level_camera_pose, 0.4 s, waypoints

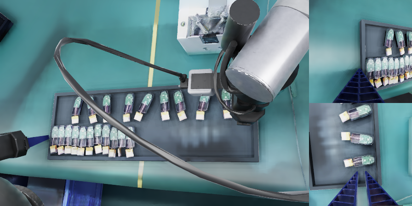R -74 696 188, -34 94 3, 9 0 100, 18. L -536 702 142, 36 85 37, 93 -37 -4, 0. Camera 720, -33 91 26, 94 34 0
R481674297466594503509500600018 L366675285536585537593463496000

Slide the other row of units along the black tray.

R475675297466594503509500600017
